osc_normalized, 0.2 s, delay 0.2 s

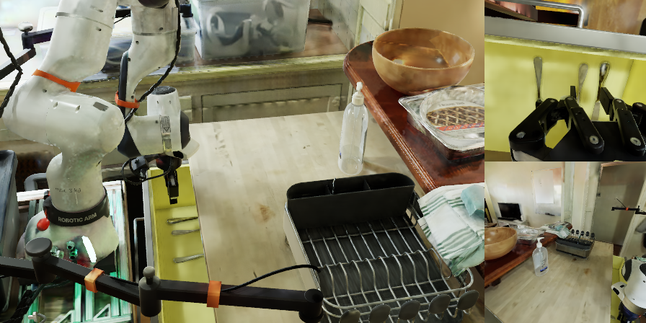R 217 293 -69, 0 0 -100, -4 100 0, 36. Camera 139 -1070 1007, 17 80 -58, 98 -20 0

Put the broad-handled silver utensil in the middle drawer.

[0.124, -0.166, 0.172, -0.132, -0.047, 0.251, 0.16]
